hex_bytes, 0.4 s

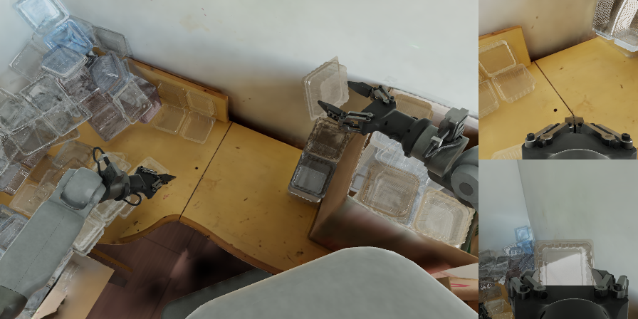R 195 592 434, -67 25 70, 74 11 67, 85. L -193 962 400, 62 67 41, 56 0 -83, 0. Camera 1080, 0 90 43, 100 0 0

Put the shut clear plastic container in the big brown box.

80690555080761A57D137800800800800800800FFF
